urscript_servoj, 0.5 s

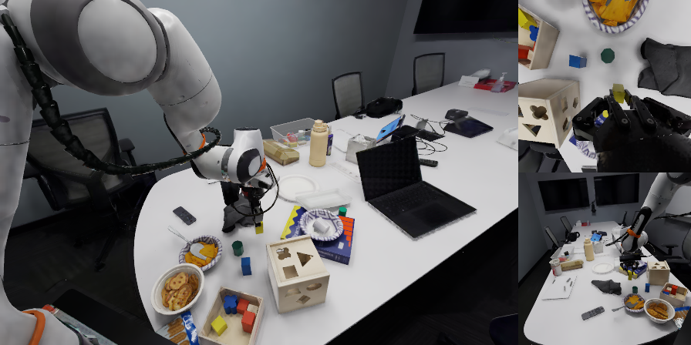R joints -21 33 8 -121 -15 150 52, 537 -121 107, -8 -3 -100, 80 60 -8, 31. Camera 33 -380 683, 76 35 -55, 38 -92 -7
servoj([-0.3670, 0.5710, 0.1439, -2.1161, -0.2640, 2.6129, 0.9018])
rq_move(166)

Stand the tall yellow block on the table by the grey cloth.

servoj([-0.3287, 0.6705, 0.1012, -2.0535, -0.3011, 2.6577, 0.9387])
rq_move(255)
